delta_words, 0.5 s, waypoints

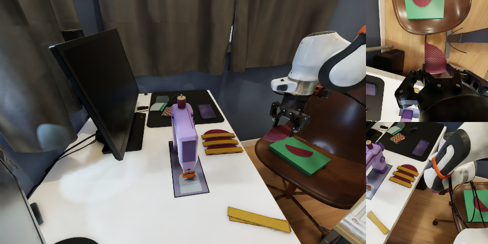R 397 394 521, 0 100 -2, 45 -1 -89, 69. Camera 460, -1 55 83, 100 2 0

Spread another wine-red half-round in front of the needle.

R left 65 up 27 near 47 tipaway 1 ccw 24 close 11
